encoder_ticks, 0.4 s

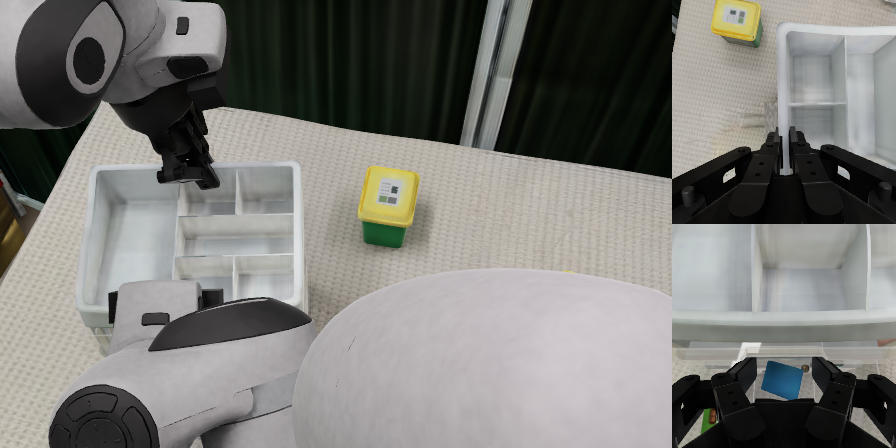R joints -106 -7 166 -139 -66 156 60, 302 210 146, 53 13 -84, 24 -97 0, 53. L joints -53 -22 57 -141 5 132 29, 466 244 237, 7 -24 -97, -97 -25 -1, 5. Camera 10 -2 869, 55 13 -82, 22 -97 0
840,1973,3933,469,1297,3824,2728,53,1447,1802,2694,439,2106,3555,2382,5

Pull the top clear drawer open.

891,2025,3933,410,1366,3802,2707,85,1448,1800,2693,437,2105,3554,2379,0
